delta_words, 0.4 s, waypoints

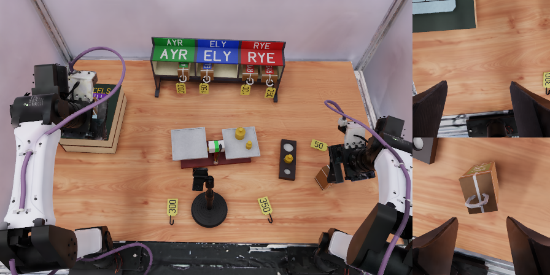R 382 859 373, -20 92 35, 97 13 20, 60. L -305 718 437, 6 86 51, 99 1 -13, 74. Camera 965, 0 86 50, 100 0 0

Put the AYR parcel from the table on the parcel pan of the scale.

R left 2 down 4 away 12 tipaway 9 ccw 10 tipright 5 open 1 L right 0 close 1
